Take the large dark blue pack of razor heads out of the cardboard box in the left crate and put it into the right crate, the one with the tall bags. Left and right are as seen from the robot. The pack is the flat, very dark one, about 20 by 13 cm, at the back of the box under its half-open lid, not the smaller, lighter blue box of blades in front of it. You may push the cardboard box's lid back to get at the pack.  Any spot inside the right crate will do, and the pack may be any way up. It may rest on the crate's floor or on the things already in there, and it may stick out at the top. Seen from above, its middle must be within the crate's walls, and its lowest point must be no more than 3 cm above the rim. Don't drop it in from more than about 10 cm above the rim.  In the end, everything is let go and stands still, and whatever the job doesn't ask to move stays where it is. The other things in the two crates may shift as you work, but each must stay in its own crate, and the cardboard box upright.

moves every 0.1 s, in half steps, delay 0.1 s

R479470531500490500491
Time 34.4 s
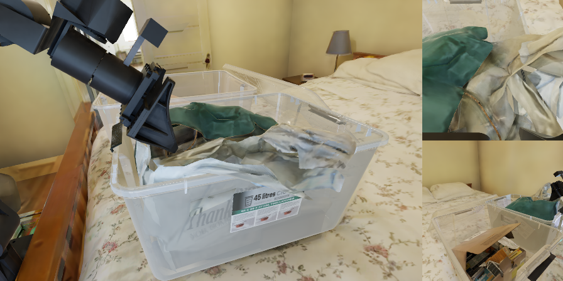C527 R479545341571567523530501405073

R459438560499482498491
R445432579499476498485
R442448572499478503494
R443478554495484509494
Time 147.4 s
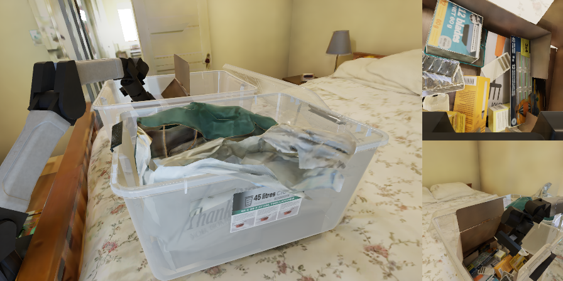C527 R443585455517587547583462541034

R595526526510508469500
R595522528512508468500
R593518527510510469500
R592508525511510471500
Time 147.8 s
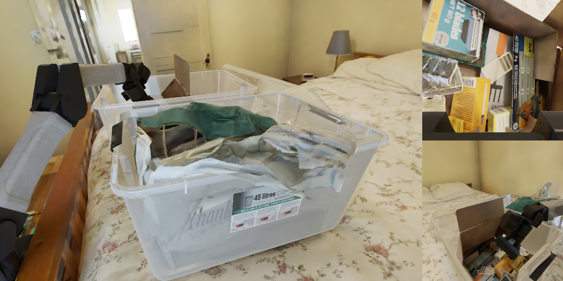C527 R444588456518587546582461542034

R591504523511512471500
R590504521511512471500
R590502521512512473500
R589502522512510473500
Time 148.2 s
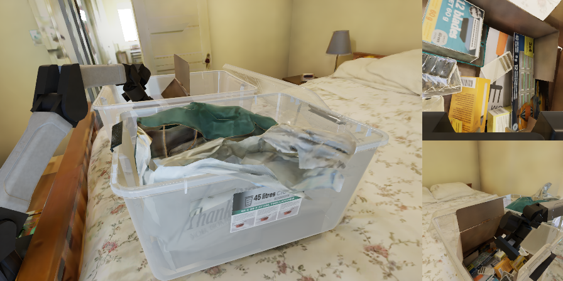C527 R445589456519586546581459542034

R581500519511510475500
R563492518510510478500
R539482520512506484500
R517476523512504488500
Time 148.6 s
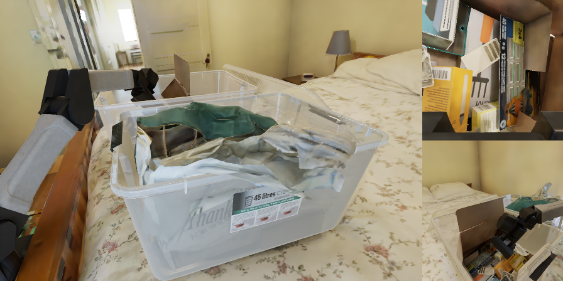C527 R455592456528584546579452538034

R505480517510502493500
R497488508
R495492502
R493496499
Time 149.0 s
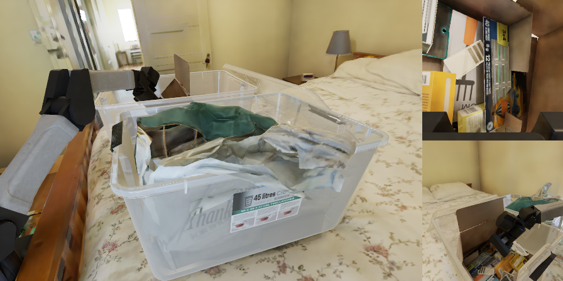C527 R458590459532581549578448535034

R489498496
R491498495
R492498497
R497492497
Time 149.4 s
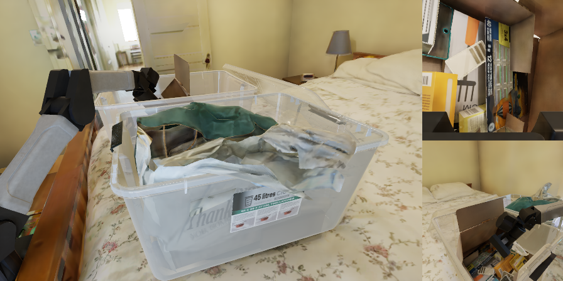C527 R457591459532581549578448536034

R499490498
R499490498
R499490498
R499490498
R499494498
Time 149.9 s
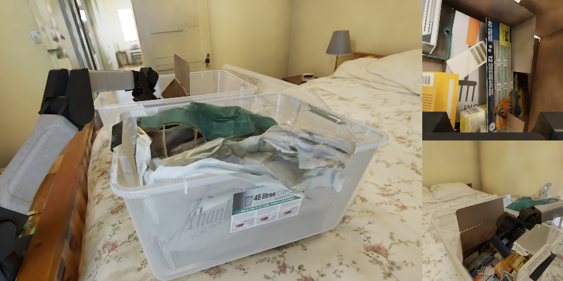C527 R457590459532581549578448536034

hold
R499504498
R499506498
R499504498
R500504500
R502504499
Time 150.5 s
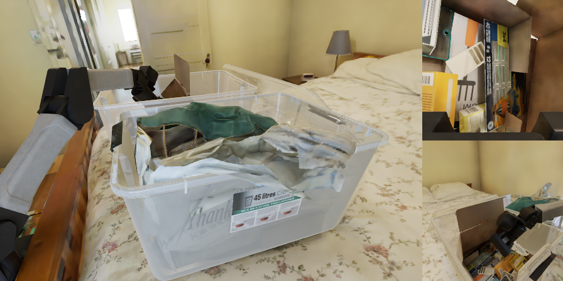C527 R456589459532581549578448535034

hold
hold
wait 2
R502514505497498497500
R505524506496496495500
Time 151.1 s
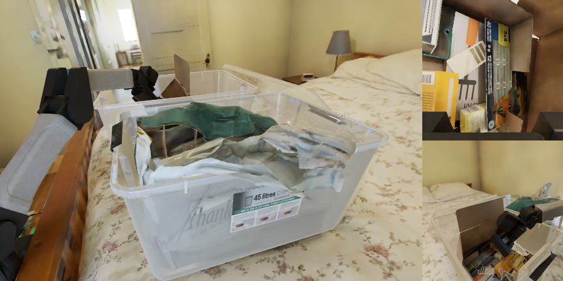C527 R456589458532581549578448536034

R505526506496496495500
R506546504491496495500
R509554505491496495500
R509556505491496495500
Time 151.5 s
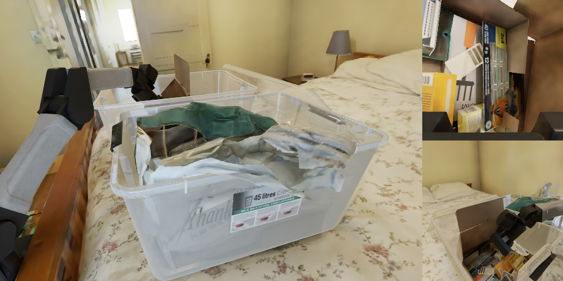C527 R457589459532581550577448536034

R508554503491496495496
R509546505493496494500
R510540507496498495500
R511544506
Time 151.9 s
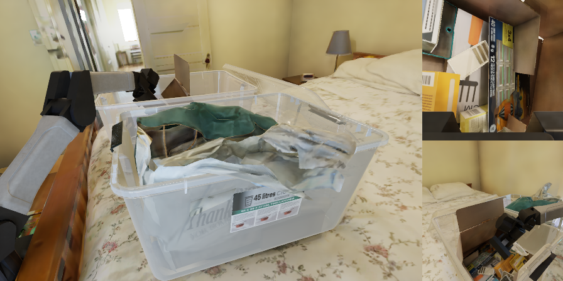C527 R457592459531582548577448538028

R513548505
R511546504
R508542503
R505542502496498495500
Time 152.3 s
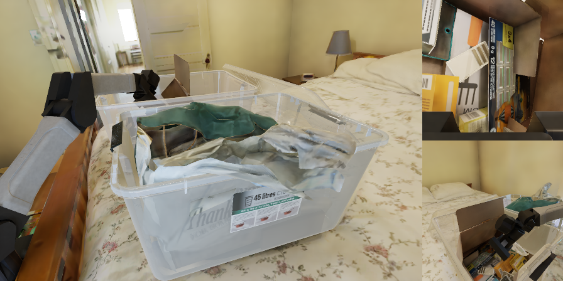C527 R457593460532581549576448538029

R505544498494498496500
R505544496492498497500
R507538497494498496500
R505532498
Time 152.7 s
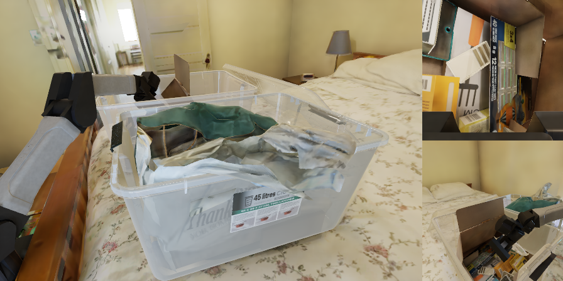C527 R457595460532581549576447538029

R504526498
R501516497
R502504499
hold
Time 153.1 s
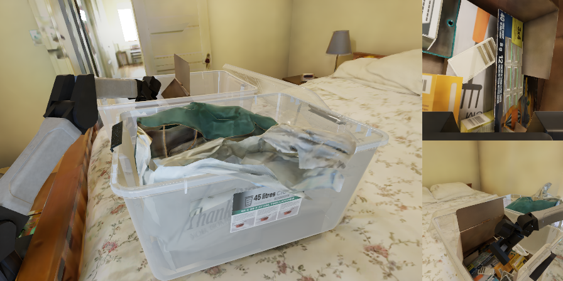C527 R458598460533582548575447540029

hold
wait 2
R504502500
R512502501
R510502502
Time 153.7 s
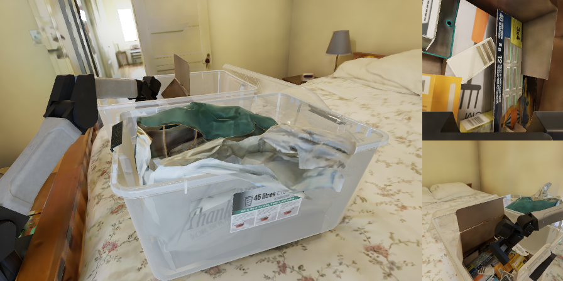C527 R458598460533581548575447540029

R513502505
R517502503
R516502502
R519504498
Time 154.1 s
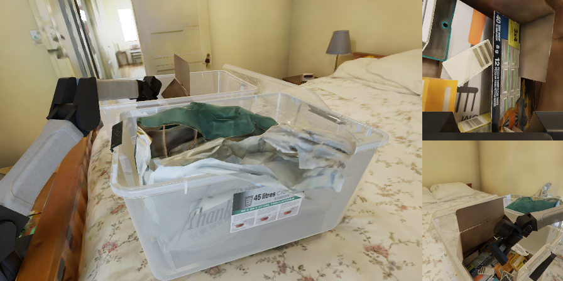C527 R459598462533581549574446540029

R521504497
R519504498
R515504493
R507504490496500506500
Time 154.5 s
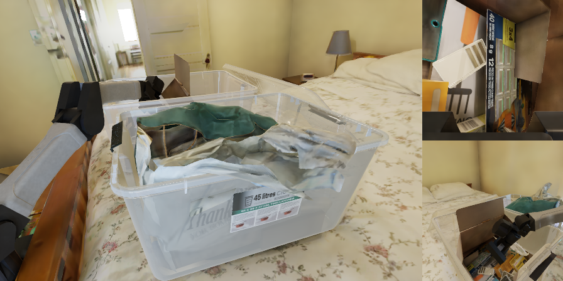C527 R461598463534580549574445539029

R505504491496500506500
R503502492495500504500
R503502492
R503502492
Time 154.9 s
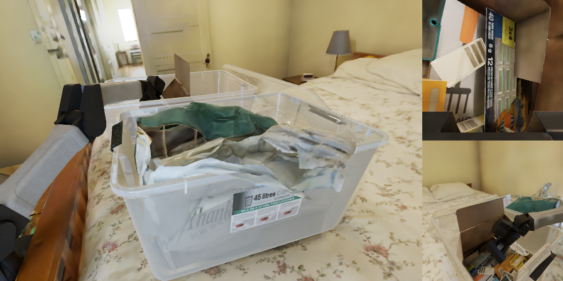C527 R461598463533581548574446540029

R503502492
R502502495
hold
hold
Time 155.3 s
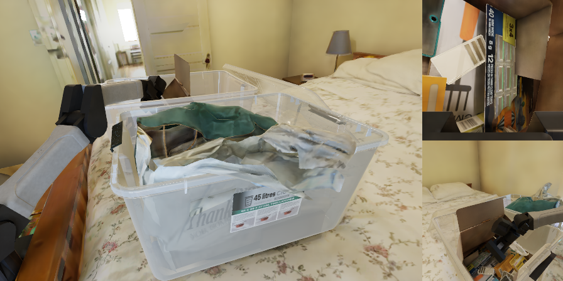C527 R462598462532582547575447540029

hold
hold
hold
R495506498500500500471
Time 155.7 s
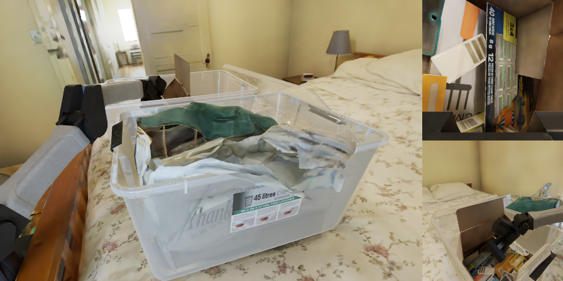C527 R462599461532582547575447540029

R489508496500500500471
R490508498502500499484
R492500501504500498492
R495492502504500498492
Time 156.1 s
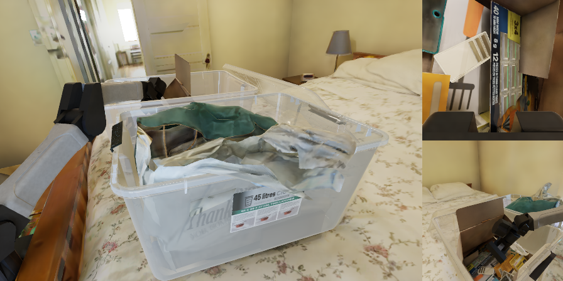C527 R462600461532582547575448541009

R497486503505500496492
R500476504504504485492
R502464504504508474492
R506448504505512463492
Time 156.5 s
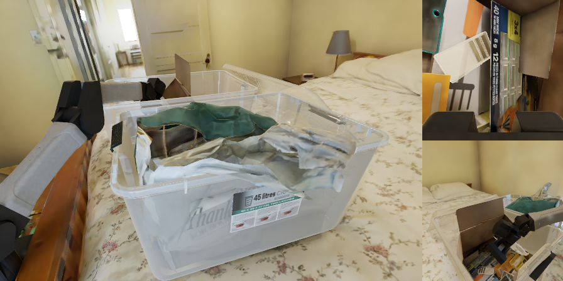C527 R462600461535581547574446540009

R511434504507514457492
R516416502510518449492
R500500500500500500493
R500500500500500500493
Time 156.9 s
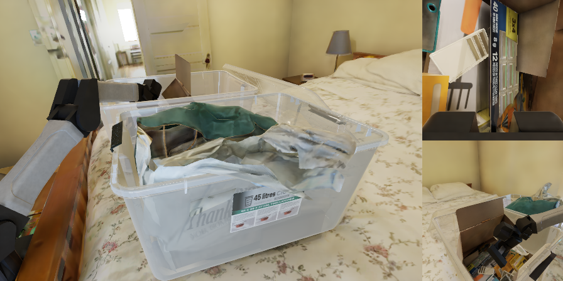C527 R462599460543578545569439539007

R499500503501498506494
R495500504
R495500504
R495500504
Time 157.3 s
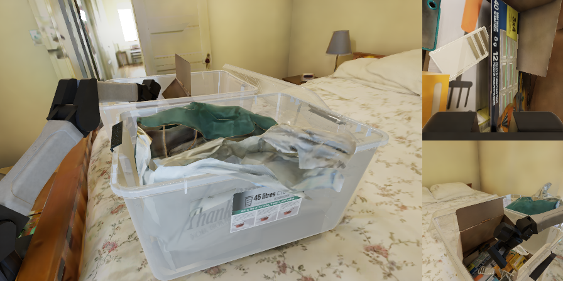C527 R462599460544578544568439540007

R496492506505500502494
R497486508505500502494
R498478510507500501494
R498472510509500500494
R499468512511500500494
R499460513511500500494
